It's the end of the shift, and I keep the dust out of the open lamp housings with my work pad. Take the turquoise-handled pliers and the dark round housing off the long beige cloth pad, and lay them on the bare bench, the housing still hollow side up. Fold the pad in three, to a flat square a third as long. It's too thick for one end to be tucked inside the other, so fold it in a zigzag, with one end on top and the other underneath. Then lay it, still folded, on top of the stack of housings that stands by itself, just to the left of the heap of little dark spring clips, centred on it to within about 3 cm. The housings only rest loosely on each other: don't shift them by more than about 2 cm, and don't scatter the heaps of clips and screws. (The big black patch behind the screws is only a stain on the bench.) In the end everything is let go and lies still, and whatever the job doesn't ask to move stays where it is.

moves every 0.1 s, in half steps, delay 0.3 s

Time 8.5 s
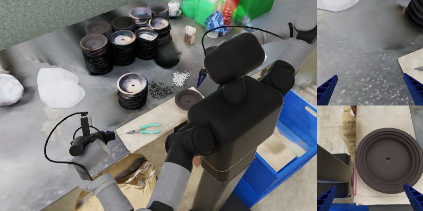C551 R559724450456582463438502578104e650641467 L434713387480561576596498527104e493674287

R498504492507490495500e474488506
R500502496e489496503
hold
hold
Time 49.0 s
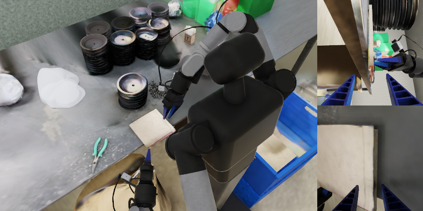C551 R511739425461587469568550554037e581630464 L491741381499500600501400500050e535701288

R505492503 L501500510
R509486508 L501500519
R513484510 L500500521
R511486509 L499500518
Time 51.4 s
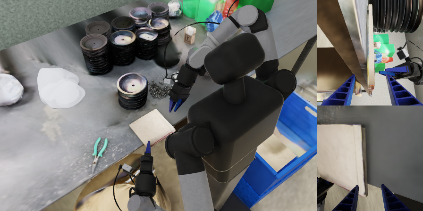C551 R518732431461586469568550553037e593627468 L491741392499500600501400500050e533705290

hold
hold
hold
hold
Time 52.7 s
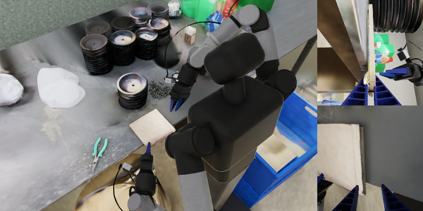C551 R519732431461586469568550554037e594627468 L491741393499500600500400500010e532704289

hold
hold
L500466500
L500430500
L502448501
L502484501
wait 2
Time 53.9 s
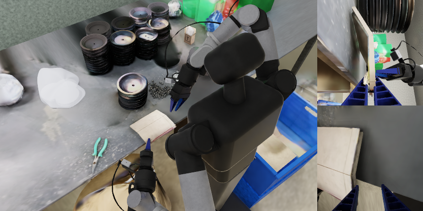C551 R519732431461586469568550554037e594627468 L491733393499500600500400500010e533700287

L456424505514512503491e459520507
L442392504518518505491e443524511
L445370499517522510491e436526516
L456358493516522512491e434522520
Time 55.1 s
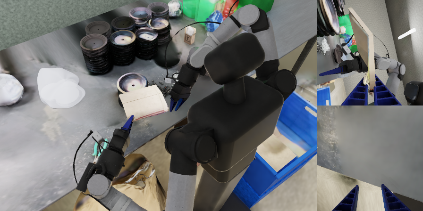C551 R519732431461586469568550554037e594627468 L477683389529484594507402481010e510708294

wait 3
L491502511501500498491e492506507
L473504542505498496491e468514521
L454504584506498494491e440520540
L447504617503498495491e418520559
L449500637499496497491e409514570
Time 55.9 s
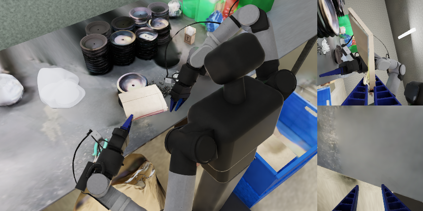C551 R519732431461586469568550554037e594627468 L473684396528482594506402479010e503709298

L456496641499496502491e412504574
L466494628498496503491e423496571
L475494603497494505491e442492557
L487494564e464492535
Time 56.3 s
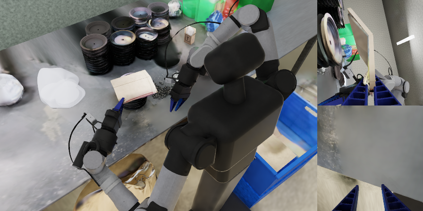C551 R519732431461586469568550554037e594627468 L463684423524482595506402480010e489711309

L496498523e486496513
L497500505
hold
hold
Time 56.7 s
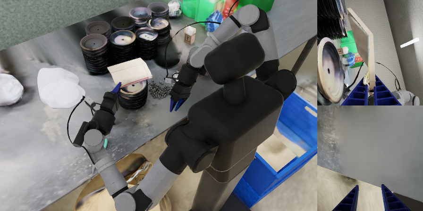C551 R519732431461586469568550554037e594627468 L460683434523483596508402481010e481711317

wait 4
L507528495
L511550493
L513556494
L507544495493500496491
L504536498489500496491
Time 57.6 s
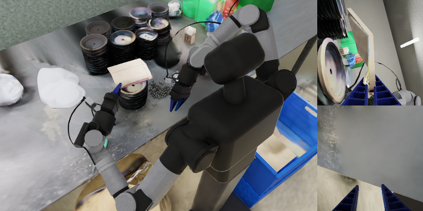C551 R519732431461586469568550554037e594627468 L461688434523483596509402480010e482712317

L501530498490500497491
L503524499492500498491
L500520500494500499491
L500516500490500497491
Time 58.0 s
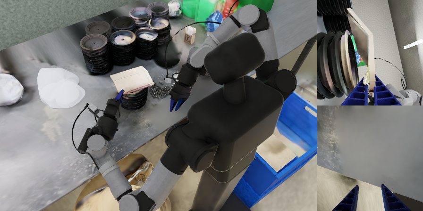C551 R519732431461586469568550554037e594627468 L462695433522487597506401486010e484713315

L500516500490500494491
L503514499490500497491
L503514499489500496491
L503512499489500496491
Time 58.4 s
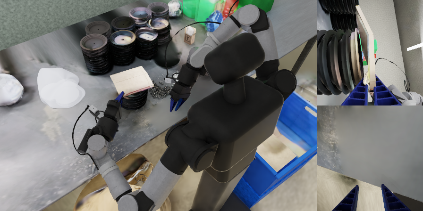C551 R519732431461586469568550554037e594627468 L462698433522492597503400491010e484711314

L503514499489500496491
L503510499494502499491
L503504499
L503504499
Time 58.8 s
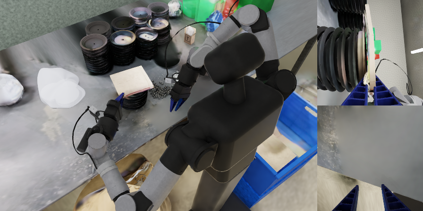C551 R519732431461586469568550554037e594627468 L462701433521499598500400499010e482708312

L503504499
L503504499
L503502499
hold
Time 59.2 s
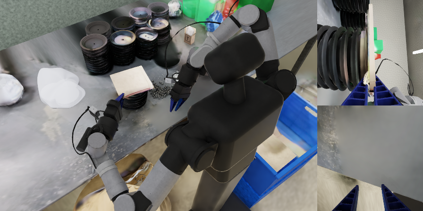C551 R519732431461586469568550554037e594627468 L462701433522500598500400500010e482707312

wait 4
L502502501500500500531
L502502501500500500531
L500500500500500500522
hold
hold
hold
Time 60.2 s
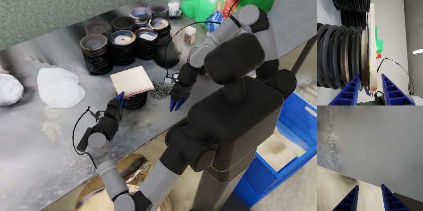C551 R519732431461586469568550554037e594627468 L462701433522500598500400500039e482707312

hold
L492498470
L486498444
L483500442
L486462448
L487422451
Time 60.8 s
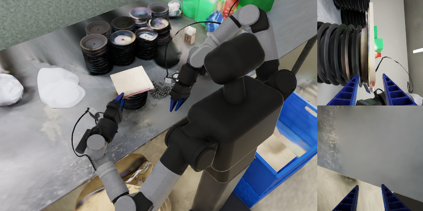C551 R519732431461586469568550554037e594627468 L461701428523500597501400500039e483706309

L494444474
L500488493
hold
hold
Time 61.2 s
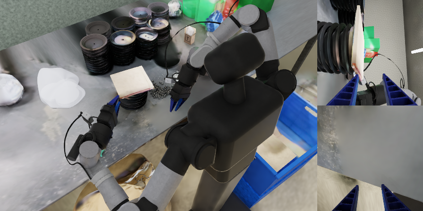C551 R519732431461586469568550554037e594627468 L459691419522500598501400500039e485702304

hold
hold
hold
hold
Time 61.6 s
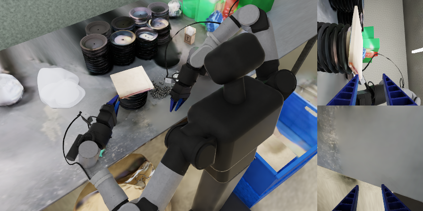C551 R519732431461586469568550554037e594627468 L459691419522500598500400500039e485701303

hold
hold
hold
hold
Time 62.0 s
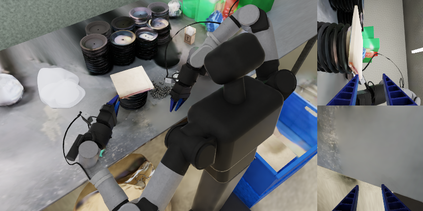C551 R519732431461586469568550554037e594627468 L459691419522500598500400500039e485701303

hold
hold
hold
hold
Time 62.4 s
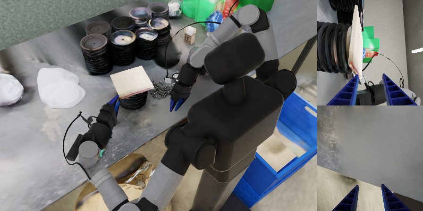C551 R519732431461586469568550554037e594627468 L459691419522500598500400500039e485701303

done
